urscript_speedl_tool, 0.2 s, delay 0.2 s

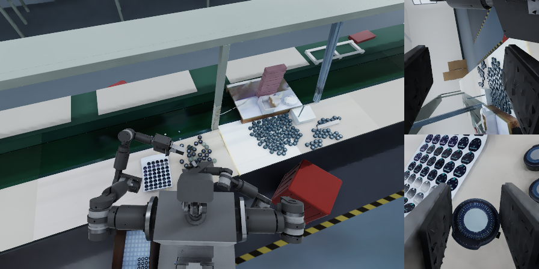R -84 1193 468, -77 58 27, 59 47 66, 28. L -96 1017 506, 95 21 -23, -19 97 12, 42. Camera 1278, 1 86 52, 100 -1 0

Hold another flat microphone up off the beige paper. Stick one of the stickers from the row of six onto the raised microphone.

speedl(in_tool([-0.043, 0.033, 0.018, -0.27, -0.12, -0.63]), a=5) # right
rq_move(190) # right
speedl(in_tool([0.000, 0.000, 0.000, 0.00, 0.00, 0.00]), a=5) # left
rq_move(131) # left
